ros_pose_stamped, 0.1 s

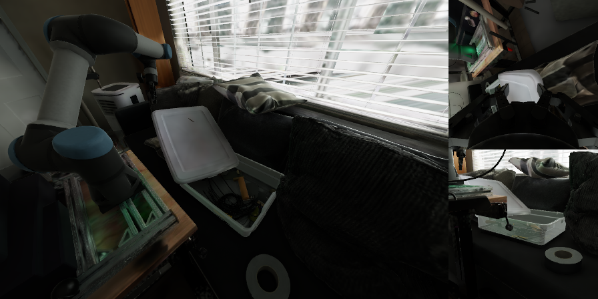R 397 506 566, -38 -48 -80, 29 75 -59, 64. Camera 40 -546 905, 53 59 -61, 72 -70 -6
pose: {position: {x: 0.3968, y: 0.5059, z: 0.5656}, orientation: {x: -0.202, y: -0.926, z: 0.287, w: 0.140}}
gripper: {position: 0.0638}

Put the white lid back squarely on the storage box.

pose: {position: {x: 0.3963, y: 0.5114, z: 0.5456}, orientation: {x: -0.197, y: -0.912, z: 0.328, w: 0.150}}
gripper: {position: 0.0639}
